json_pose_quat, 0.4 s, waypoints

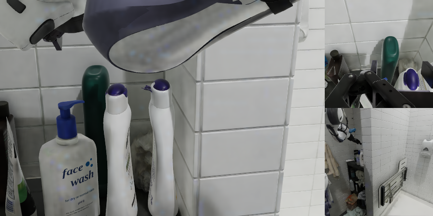R 753 281 298, 75 -30 -58, -37 -93 0, 70. Camera 112 444 459, 85 -37 -37, -40 -92 0
{"arm": {"position": [0.753, 0.281, 0.298], "rotation": [0.085, 0.874, -0.167, 0.448], "gripper": 0.070}}

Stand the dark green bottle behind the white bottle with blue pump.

{"arm": {"rotation": [0.084, 0.874, -0.167, 0.448]}}
